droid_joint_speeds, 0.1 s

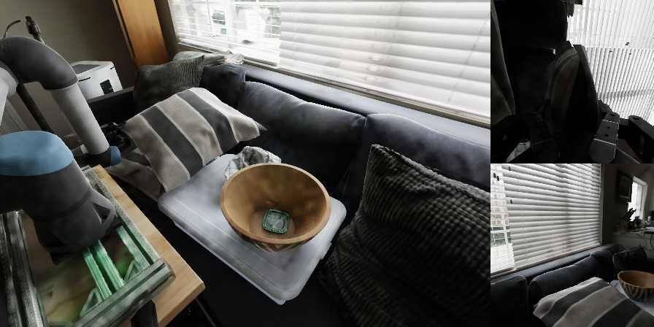R joints -111 -17 100 -158 -196 15, 302 491 276, 92 -28 26, -25 9 97, 54. Camera 44 -539 764, 53 59 -61, 71 -70 -7

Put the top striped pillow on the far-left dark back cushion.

[-0.09, -0.60, 0.32, 0.75, -0.28, 0.49, 0.83]
